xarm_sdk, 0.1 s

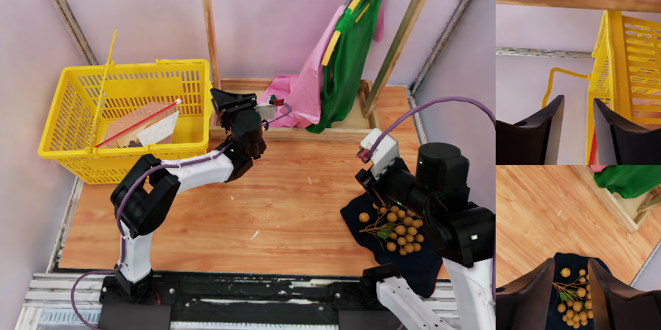R 188 -234 333, 73 43 -52, 65 -68 34, 35. L 449 108 278, 92 38 3, 4 -2 -100, 33. Camera -167 0 971, 51 3 -86, 3 -100 -1
right.set_servo_cartesian([188.3, -234.2, 333.2, 147.1, -51.4, 70.2])
right.set_gripper_position(334)
left.set_servo_cartesian([449.0, 108.4, 277.6, -88.4, -1.7, -67.8])
left.set_gripper_position(312)

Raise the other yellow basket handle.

right.set_servo_cartesian([188.4, -234.1, 333.5, 147.1, -51.4, 70.2])
right.set_gripper_position(338)
left.set_servo_cartesian([452.0, 107.5, 250.4, -90.7, 1.9, -68.2])
left.set_gripper_position(305)
